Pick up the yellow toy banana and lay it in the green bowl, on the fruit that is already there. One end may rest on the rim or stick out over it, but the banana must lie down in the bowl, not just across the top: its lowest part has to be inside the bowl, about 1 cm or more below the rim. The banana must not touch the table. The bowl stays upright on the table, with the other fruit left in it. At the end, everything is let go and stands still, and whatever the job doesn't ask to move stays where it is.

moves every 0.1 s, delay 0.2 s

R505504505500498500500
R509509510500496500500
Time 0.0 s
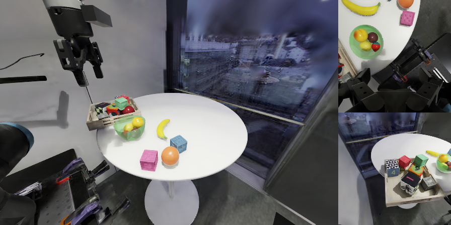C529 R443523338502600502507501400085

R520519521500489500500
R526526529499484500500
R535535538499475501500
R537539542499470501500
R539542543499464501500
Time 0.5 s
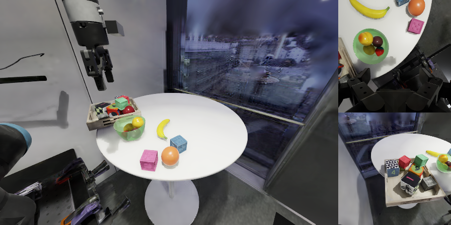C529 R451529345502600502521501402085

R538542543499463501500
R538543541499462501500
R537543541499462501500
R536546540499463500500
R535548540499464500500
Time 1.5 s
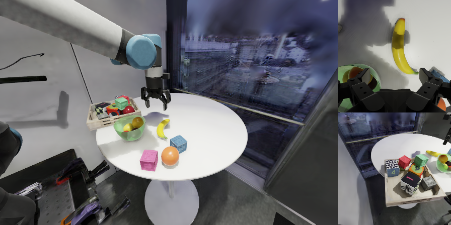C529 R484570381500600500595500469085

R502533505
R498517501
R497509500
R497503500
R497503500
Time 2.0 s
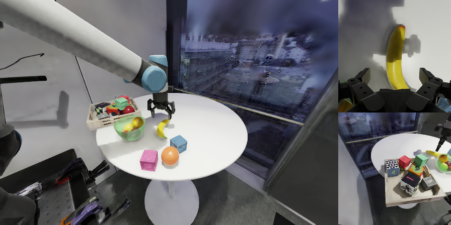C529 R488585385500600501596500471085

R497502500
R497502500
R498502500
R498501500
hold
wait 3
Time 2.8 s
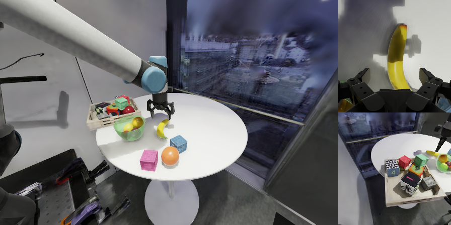C529 R487586385500600500596501472085

R500504500500499500500
R500508499
R500511498500498500500
R500509498
R501509499
R502510499499499500500
R501513498
R501513498500498500500
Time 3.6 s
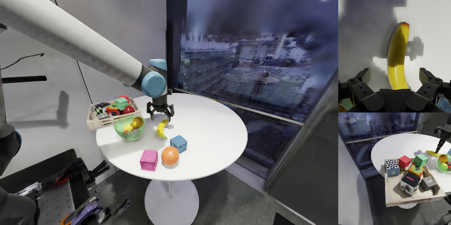C529 R487589385500600500596500474085

R501510499
R502510499
R502511498
R501513498499499500500
R502510498
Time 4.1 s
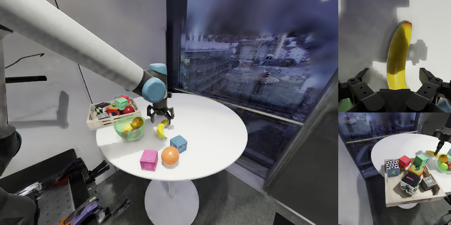C529 R487594385500600500597500476085

R502506498
R502503499
R501501499
R501501499
R502501499
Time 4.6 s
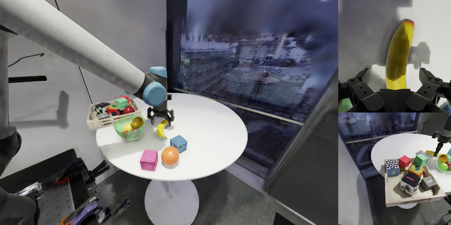C529 R487597385500600500597500477085

R502501499
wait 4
R501499499500501500460
R501498499500500500460
R500498499500500500460
R500498500501500499460
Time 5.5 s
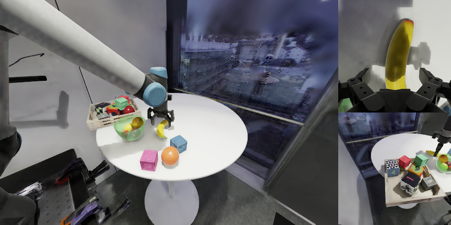C529 R487597384499600499597500476077

R500498500501501499460
R501498500500500500460
R500498500500500500466
R500499500500500500468
R500500500500500500469
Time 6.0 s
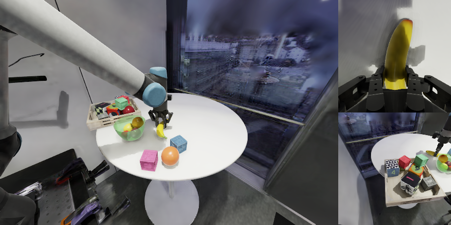C529 R487597384500600500597500476032

R500499500500500500469
hold
hold
hold
hold
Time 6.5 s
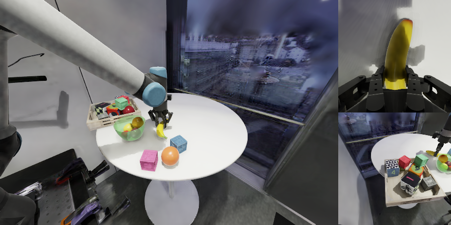C529 R487597384500600500597500476031

R500492500
R500483500
R496468499
R492459498
R480449495
R471445493
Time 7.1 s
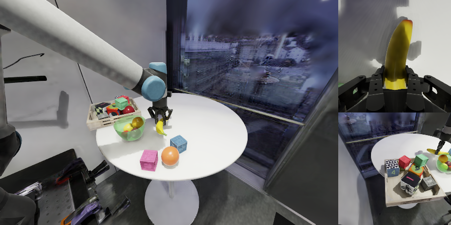C529 R486590384500600500597500476031

R459449490504490503490
R454457489508481507467
R450470488512470511466
R451476488514467512466
R450485487515464513490
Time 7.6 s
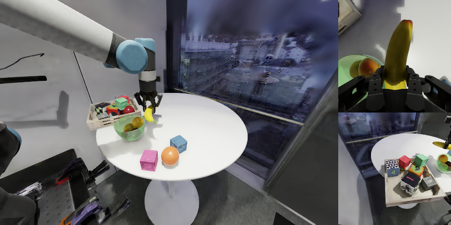C529 R472569379494600505599507491034

R450488487515464513490
R449495486514466513467
R449497486514468512468
R458501488510478509468
R468502491507485506490
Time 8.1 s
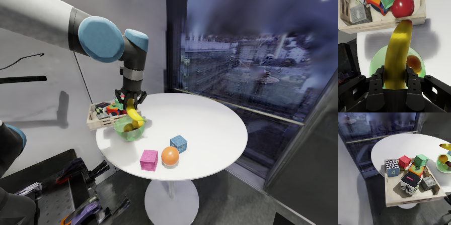C529 R449563373468593516586522546032

R484502495502494502490
R493501498501497501490
hold
hold
hold
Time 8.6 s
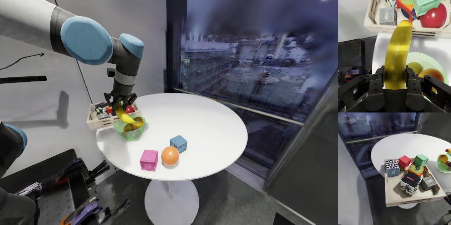C529 R439563370458589517575523562032

hold
R499509501
R498517501
R498528501
R497532501
R497528501
R497521501
R498514501
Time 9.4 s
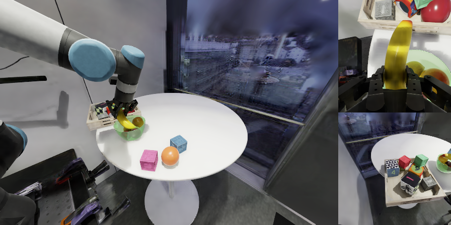C529 R439572370458589517575523562031

R498513501
R498508501
R498504501
R498501501
R498501501
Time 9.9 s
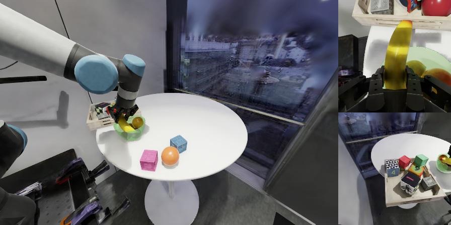C529 R439578370458589517575523562031

R498501501
R498501501
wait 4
R500500500500500500521
R500499500500500500521
R500499500500500500521
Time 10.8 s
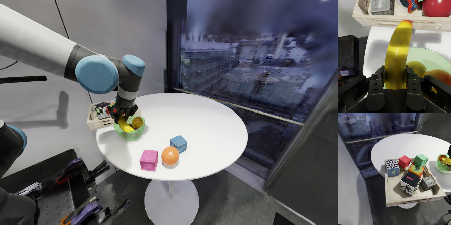C529 R439578371458589517575523562032

R500498500500500500516
R504490499
R507483497
R512466495500500499514
R516456493500500499514
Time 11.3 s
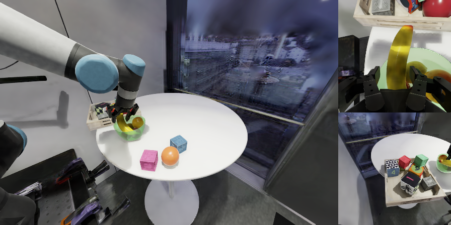C529 R439576370458589517575524562052

R516443494500500499533
R514440494501501500521
R509450496501501499518
R507463497500501499506
R504482498
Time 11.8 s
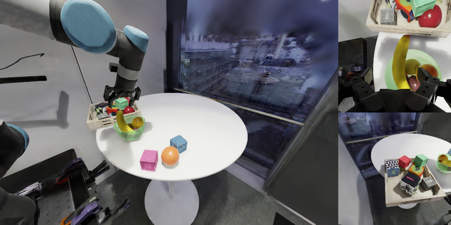C529 R444556369457589517575524562082

R503490498
R501498499
R502498499
R502498499
R502498499
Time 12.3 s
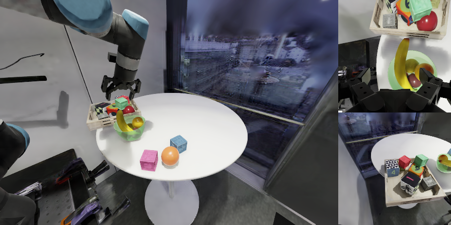C529 R444549368458589517575524562085

R501499499
hold
hold
hold
hold
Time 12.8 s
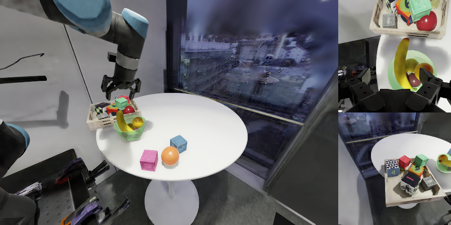C529 R445549368458589517575524562085

hold
hold
hold
hold
hold
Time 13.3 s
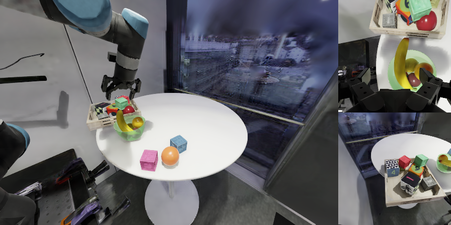C529 R445549368458589517575524562085

done
